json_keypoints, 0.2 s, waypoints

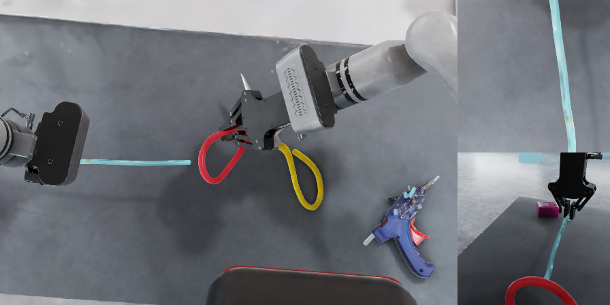R 297 100 103, -22 80 -56, 95 30 5, 10. L 250 364 100, 5 6 -100, -99 17 -4, 7. Camera 143 -3 869, 16 13 -98, 6 -99 -12
{"right": {"points": [324.0, 4.4, 170.1, 283.1, 95.9, 102.5, 311.3, 104.7, 103.8]}, "left": {"points": [244.7, 356.8, 220.1, 237.3, 366.4, 100.0, 263.4, 362.0, 101.0]}}

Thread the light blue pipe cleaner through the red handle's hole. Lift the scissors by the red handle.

{"right": {"points": [324.6, 4.2, 170.4, 287.9, 96.6, 102.3, 307.0, 102.7, 103.3]}, "left": {"points": [246.1, 354.6, 221.1, 242.3, 363.6, 101.1, 262.0, 360.2, 101.9]}}
